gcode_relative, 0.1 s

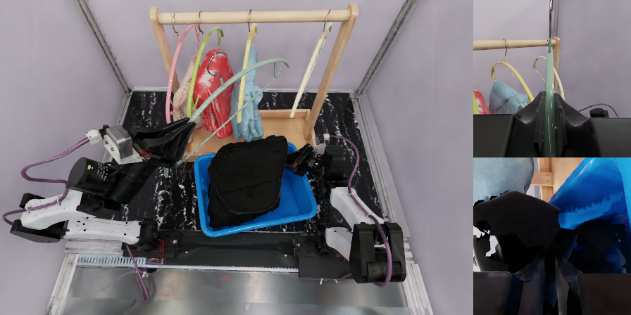R 270 -154 165, 66 69 -30, -5 -36 -93, 10. L 127 101 549, 63 -60 49, -71 -70 6, 11. Camera -194 -18 972, 50 3 -87, 3 -100 -1

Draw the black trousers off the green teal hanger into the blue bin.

T1 G91 G1 X0.0 Y-0.4 Z-0.3 A0.0 B0.0 C0.0 S39.5
T2 G91 G1 X14.6 Y-22.6 Z-5.6 A0.5 B0.2 C2.5 S0.0
